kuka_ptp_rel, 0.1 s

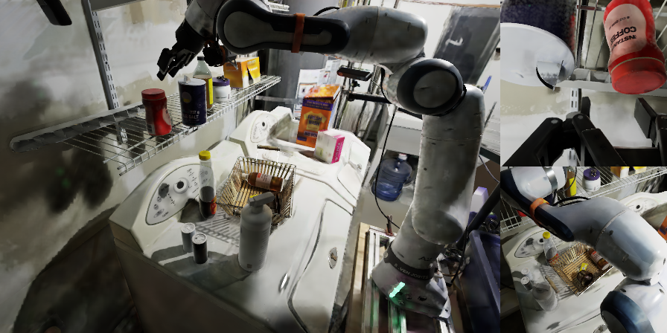R joints -13 16 26 -73 -12 129 9, 779 109 476, 67 7 -74, -10 100 0, 45. Camera 261 662 628, 34 -78 -53, -90 -43 5

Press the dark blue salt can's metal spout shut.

PTP_REL {A1 -0.26, A2 -0.37, A3 -0.08, A4 -0.25, A5 0.29, A6 -0.12, A7 -0.16}
GRIP(4.2)
